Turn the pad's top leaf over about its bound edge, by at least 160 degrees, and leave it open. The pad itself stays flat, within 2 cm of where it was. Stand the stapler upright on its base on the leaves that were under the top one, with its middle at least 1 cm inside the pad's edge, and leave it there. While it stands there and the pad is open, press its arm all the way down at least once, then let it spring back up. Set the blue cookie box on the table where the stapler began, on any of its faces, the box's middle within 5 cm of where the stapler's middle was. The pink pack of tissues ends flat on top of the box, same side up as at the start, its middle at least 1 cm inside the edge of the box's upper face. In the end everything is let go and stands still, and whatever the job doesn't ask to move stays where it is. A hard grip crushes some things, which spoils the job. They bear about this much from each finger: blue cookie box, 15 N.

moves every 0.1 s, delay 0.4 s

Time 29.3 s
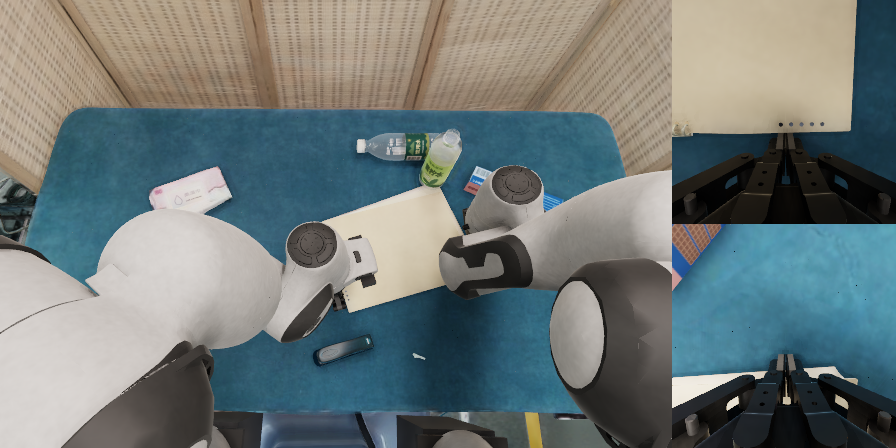C569 R579717320514599505528501404001e563565252 L502718296511599504527501404001e456563249

R500497498 L505506502
R499499498 L505506502
R499500499 L505506502
R499500500 L505506502
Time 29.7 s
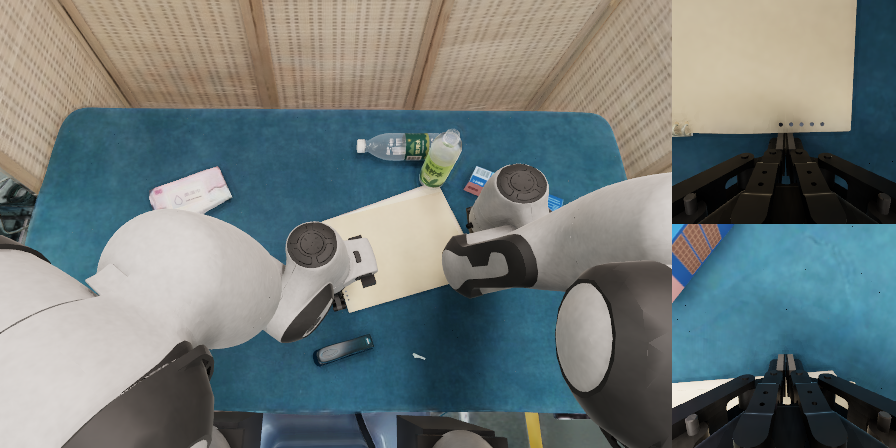C569 R580716320514599505528501404001e564564252 L502718296511599504527501404001e456563249

R499500501 L505506502
R498500501 L505506502
R498500501 L505506502
R498500502 L505506502
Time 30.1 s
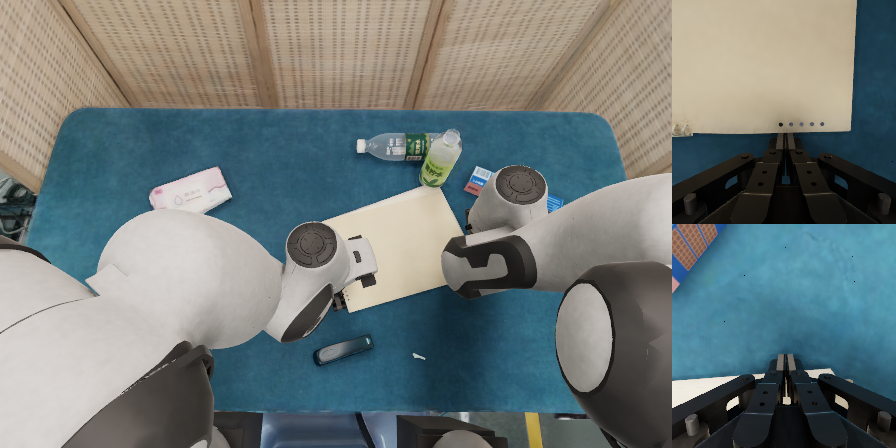C569 R580717320514599505528501404001e564564252 L502718296511599504527501404001e456563249

R499499502 L505506502
R499499503 L505506502
R500499503 L505506502
R500499503 L505506502
R500499503 L505506502
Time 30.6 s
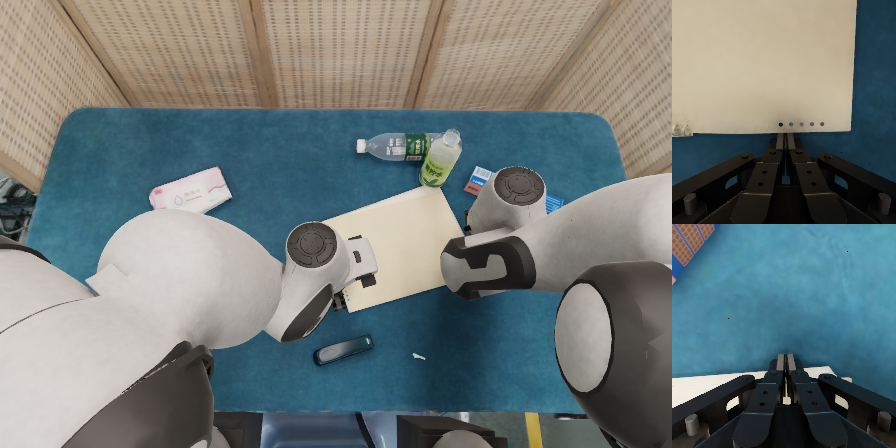C569 R579717319514599504528500404001e563564252 L502718296511599504527501404001e456563249

R500499503 L505506502
R501499503 L505506502
R502499502 L505506502
R502499502 L505506502
R502499501 L505506502
L505506502
L505506502
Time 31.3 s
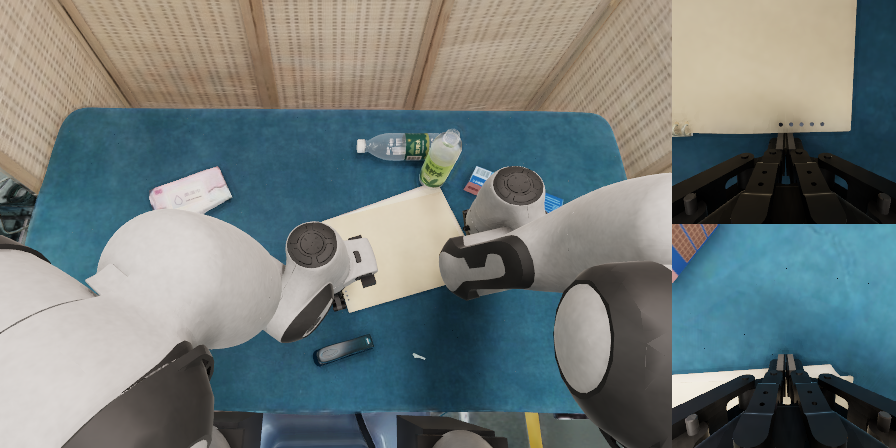C569 R579717319513599504529500404001e563564252 L502718296511599504527501404001e456563249

L505506502
L505506502
L505506502
L505506502
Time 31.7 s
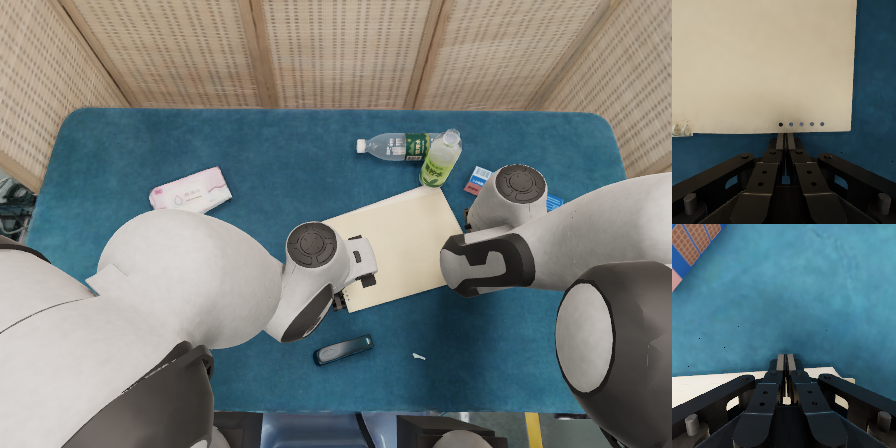C569 R579717320513599505529501404001e564564252 L502718296511599504527501404001e456563249

R499501499 L505506502
L505506502
R498502499 L505506502
R498502499 L505506502
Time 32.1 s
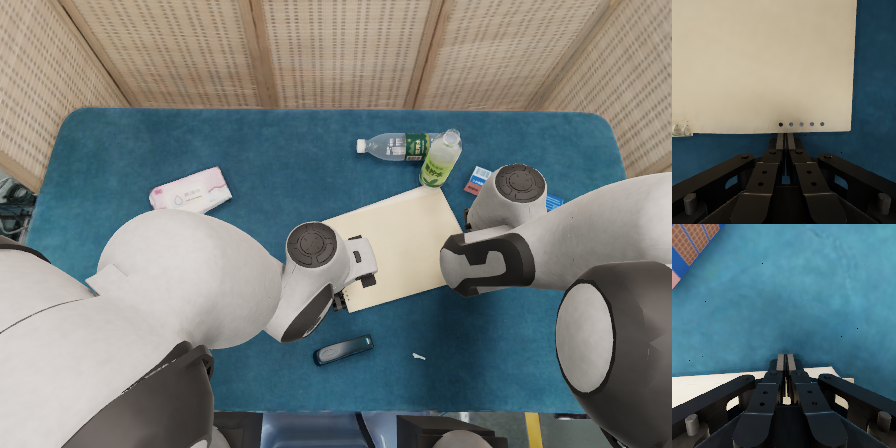C569 R579717320513599504529500404001e564564252 L502718296511599504527501404001e456563249

R498502499 L505506502
R498502499 L505506502
R498502499 L505506502
R498501499 L505506502
L505506502
L505506502
L505506502
L505506502
L505506502
L505506502
L505506502
L505506502
L505506502
R500500500 L505506502
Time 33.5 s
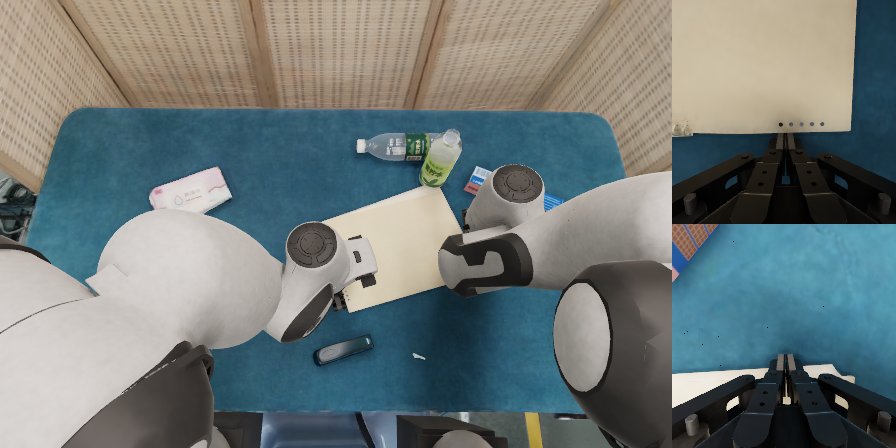C569 R578717319513599504530500405001e563565252 L502718296511599504527501404001e456563249

R499500499 L505506502
R498500499 L505506502
R498500499 L505506502
R498500498 L505506502
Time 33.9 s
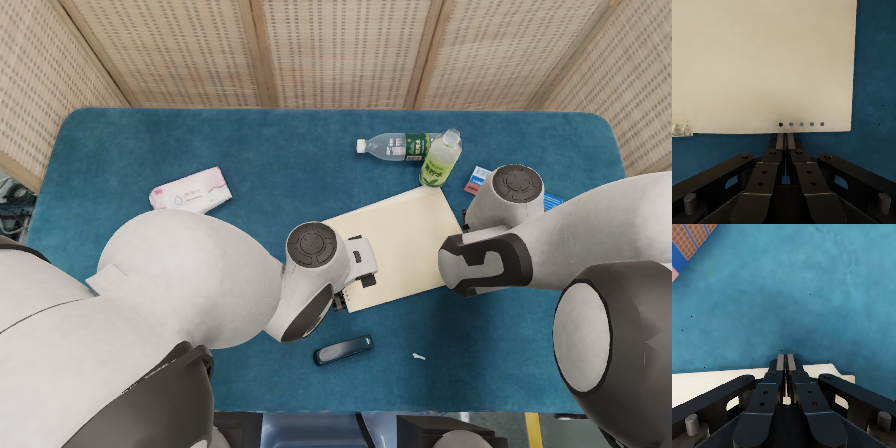C569 R578717319513599504529500404001e563565252 L502718296511599504527501404001e456563249

R498500498 L505506502
R497500498 L505506502
R496500497 L505506502
R495500497 L505506502
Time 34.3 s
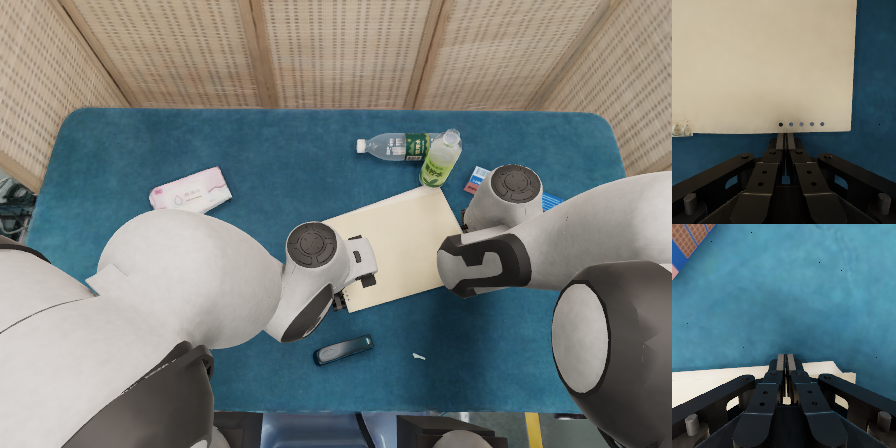C569 R578717319513599504529500404001e563565252 L502718296511599504527501404001e456563249

R494500496 L505506502
R493500495 L505506502
R492500495 L505506502
R492500495 L505506502
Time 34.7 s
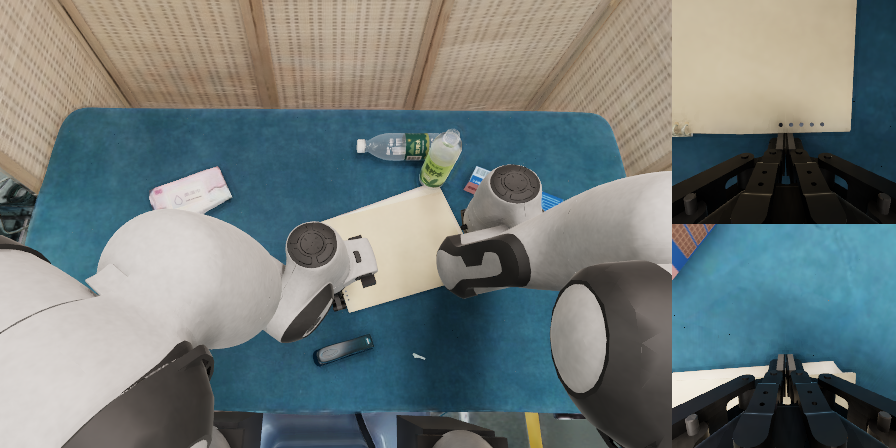C569 R578717319513599504529500404001e563564252 L502718296511599504527501404001e456563249

R492500495 L505506502
R492500495 L505506502
R492500495 L505506502
R492500495 L505506502
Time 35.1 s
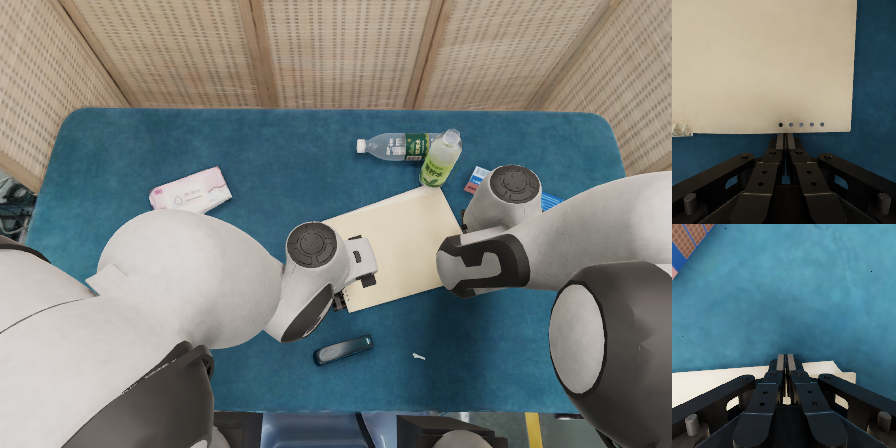C569 R578717319513599504528500404001e563564252 L502718296511599504527501404001e456563249

R492500495 L505506502
R492500495 L505506502
R492500495 L505506502
R493500495 L505506502
R493500495 L505506502
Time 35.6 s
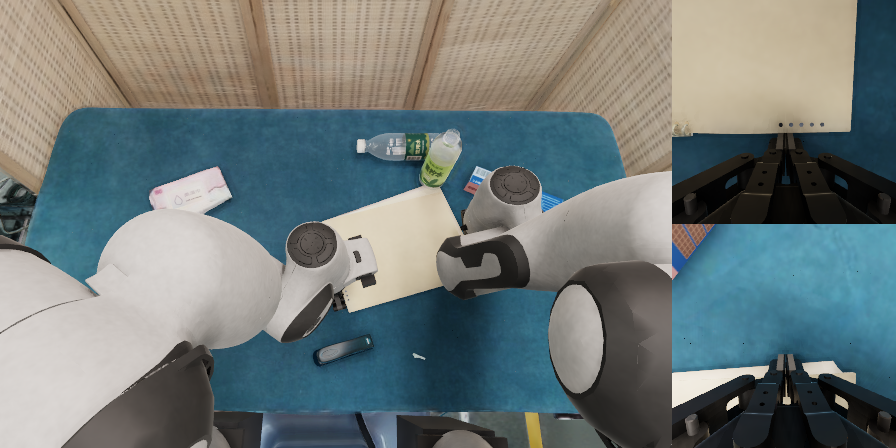C569 R578718319513599504528500404001e562564252 L502718296511599504527501404001e456563249

R493500495 L505506502
R493500495 L505506502
R493500495 L505506502
R496500497 L505506502
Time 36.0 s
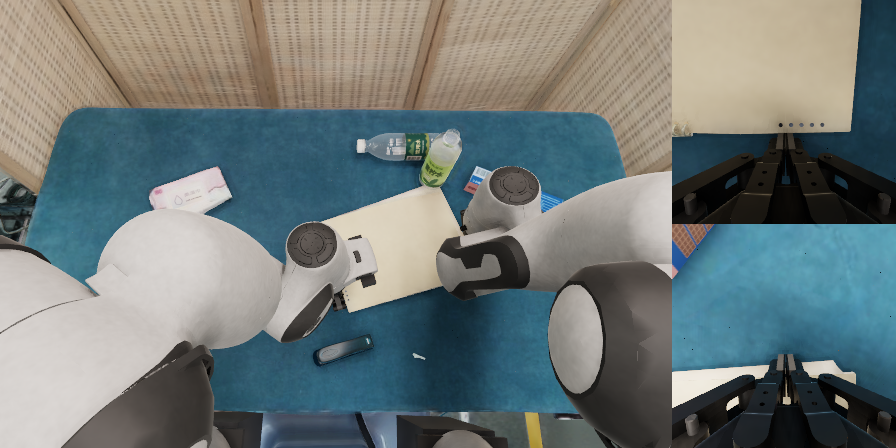C569 R578718319513599504528500404001e562564252 L502718296511599504527501404001e456563249

R499500499 L505506502
L505506502
R501500500 L505506502
R504500501 L505506502
R505500501 L505506502
R507500502 L505506502
R507500502 L505506502
R507500502 L505506502
R506500501 L505506502
R506500501 L505506502
R505500501 L505506502
R504500501 L505506502
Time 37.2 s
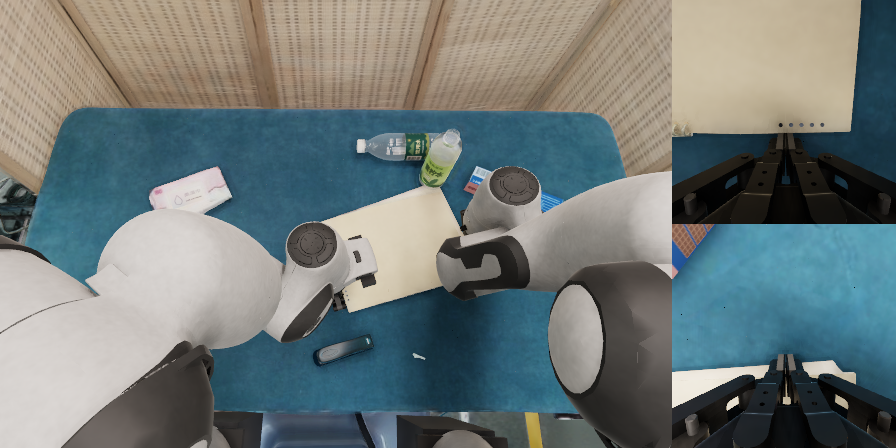C569 R578718319513599504528500404001e562564252 L502718296511599504527501404001e456563249

R503499501 L505506502
R502499501 L505506502
R502499501 L505506502
R502499501 L505506502
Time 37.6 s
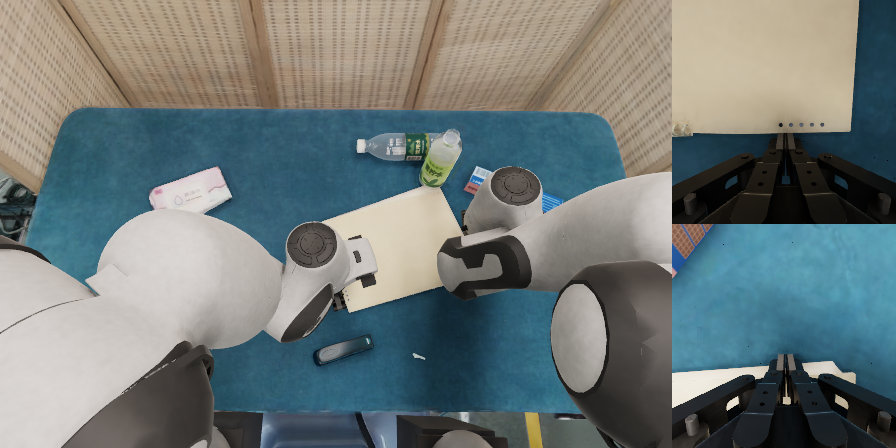C569 R578718319513599504528500404001e563564252 L502718296511599504527501404001e456563249

R502499501 L505506502
R502499501 L505506502
R502499501 L505506502
R502499501 L505506502
R502499501 L505506502
R502499501 L505506502
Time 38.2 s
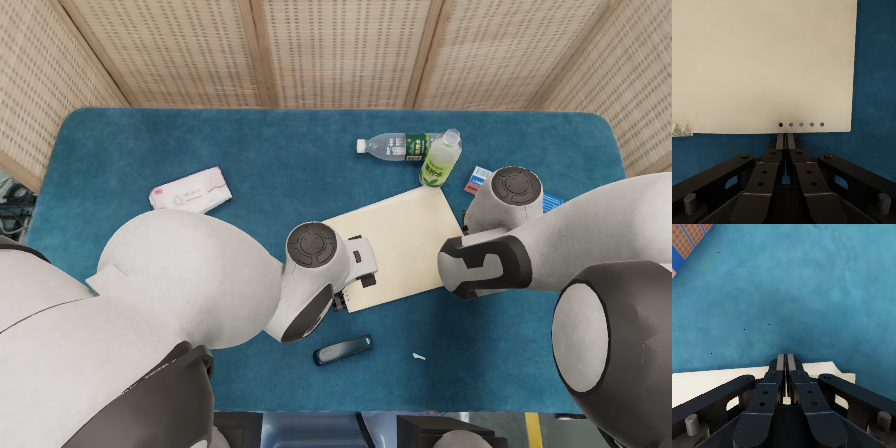C569 R578718319513599504528500404001e563564252 L502718296511599504527501404001e456563249

R502499501 L505506502
R502499501 L505506502
R502499501 L505506502
R502499501 L505506502
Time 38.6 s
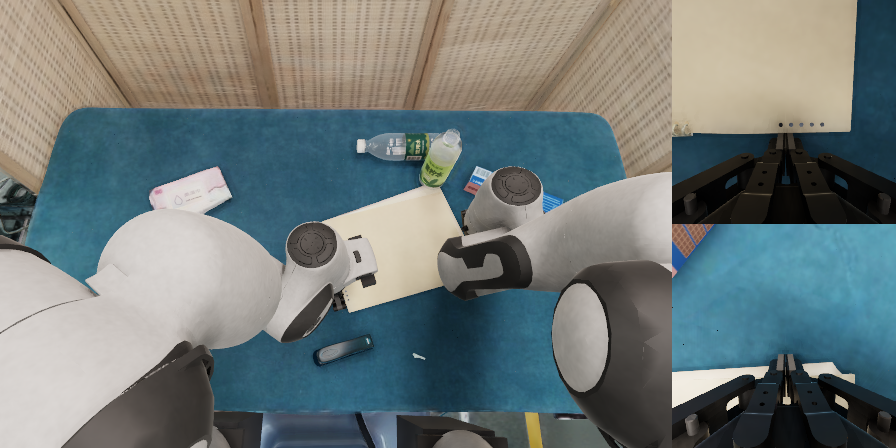C569 R578718319513599504529500404001e563564252 L502718296511599504527501404001e456563249

R502499501 L505506502
R502499501 L505506502
L505506502
R498500500 L505506502
R497500500 L505506502
R497500500 L505506502
R497500500 L505506502
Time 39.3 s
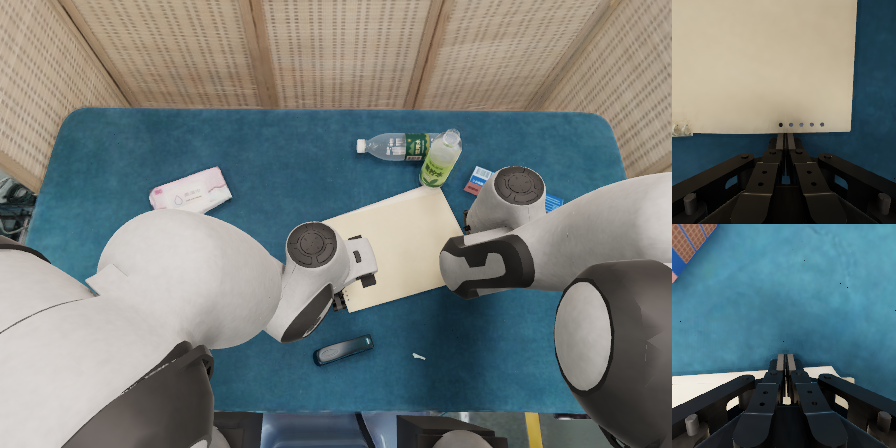C569 R579718319513599504529500404001e564564252 L502718296511599504527501404001e456563249

R497500500 L505506502
R497500500 L505506502
R497500500 L505506502
R497500500 L505506502
R498500499 L505506502
R499499499 L505506502
R499499499 L505506502
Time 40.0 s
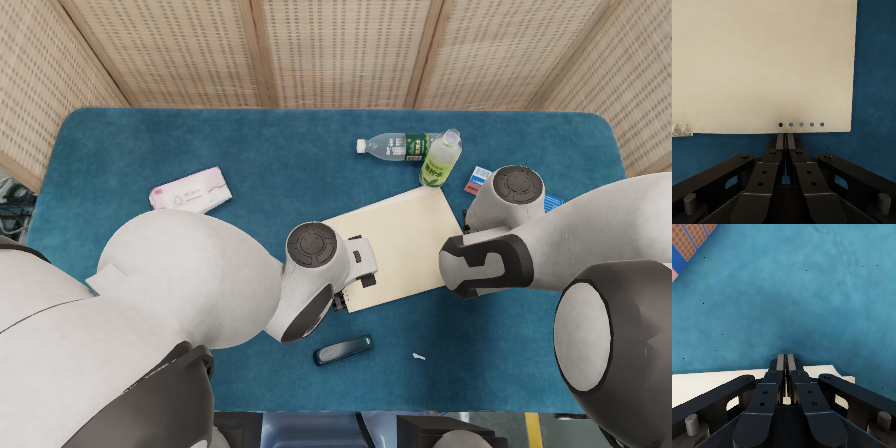C569 R578717319513599504529500404001e563565252 L502718296511599504527501404001e456563249

R499499499 L505506502
R498498498 L505506502
R498498498 L505506502
R497497497 L505506502
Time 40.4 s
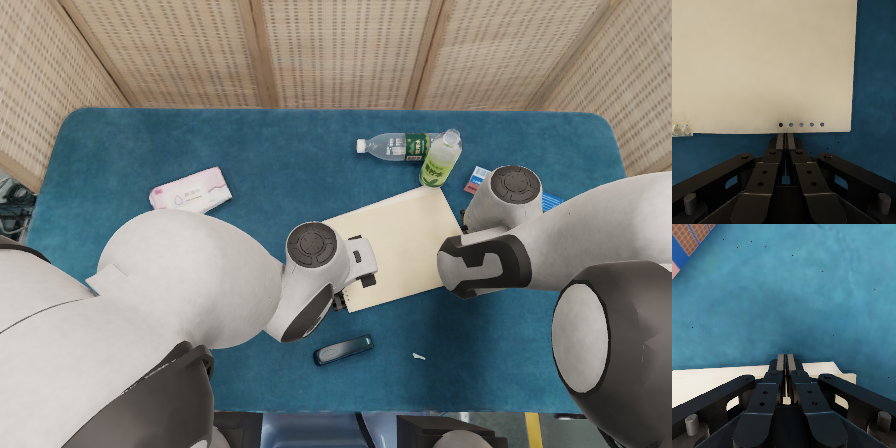C569 R578717319513599504530500405001e563564252 L502718296511599504527501404001e456563249

R496497497 L505506502
R495496496 L505506502
R494495496 L505506502
R493494495 L505506502
R493494495 L505506502
R493495495 L505506502
R493496495 L505506502
R493497495 L505506502
R494497494 L505506502
R494498494 L505506502
R494499494 L505506502
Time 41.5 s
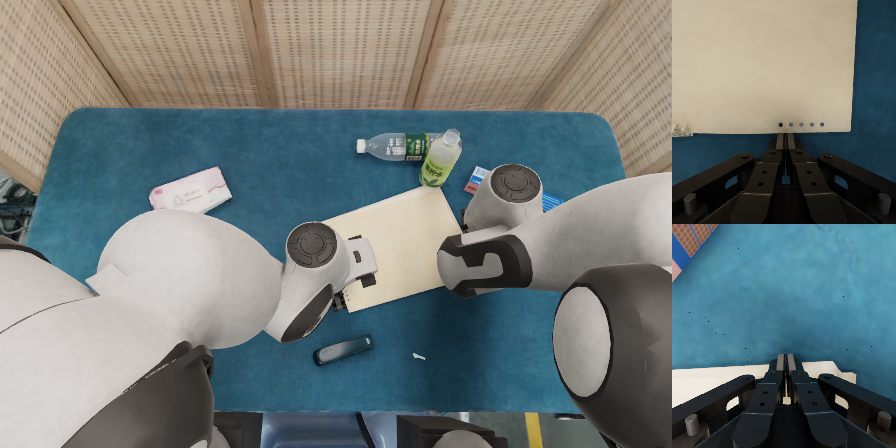C569 R578717319513599504530500405001e563564251 L502718296511599504527501404001e456563249

R494500494 L505506502
R494501494 L505506502
R494501494 L505506502
R494501494 L505506502
